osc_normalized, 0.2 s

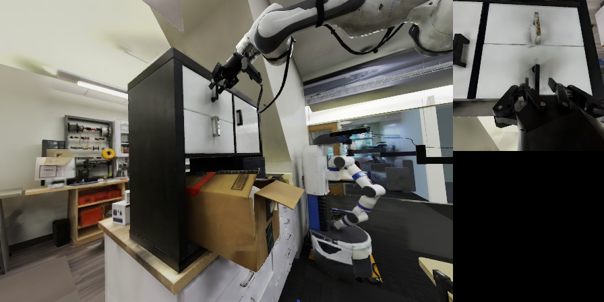R 770 28 682, 86 -1 -51, 1 100 0, 57. Camera 380 524 370, 57 -82 5, -82 -57 -5

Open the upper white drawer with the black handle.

[0.000, 0.000, 0.000, 0.000, 0.000, 0.000, 0.63]
